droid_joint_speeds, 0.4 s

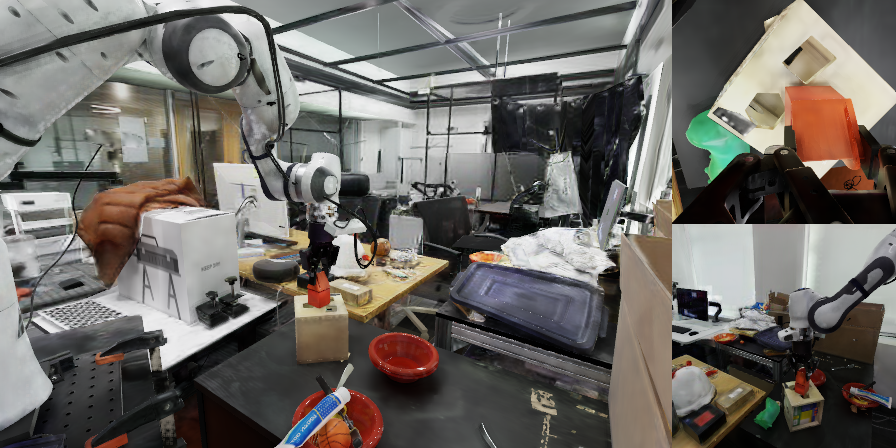R joints -10 48 29 -96 -29 131 -73, 625 175 214, -8 -2 -100, -96 -25 8, 46. Camera 173 -567 551, 56 81 -20, 82 -57 -1

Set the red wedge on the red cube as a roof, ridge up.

[0.00, 0.01, 0.00, 0.01, 0.00, 0.00, -0.02, 0.16]
